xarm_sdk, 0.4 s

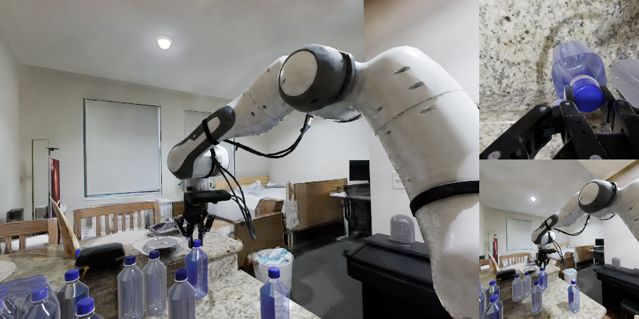R 676 -34 189, 1 1 -100, 16 99 1, 30. Camera 27 396 448, 71 -70 1, -70 -71 -2
arm.set_servo_cartesian([676.0, -34.0, 189.2, 179.6, 0.7, 170.6])
arm.set_gripper_position(291)

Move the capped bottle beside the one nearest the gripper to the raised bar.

arm.set_servo_cartesian([684.2, -31.6, 174.1, 180.2, 0.1, 170.9])
arm.set_gripper_position(2)
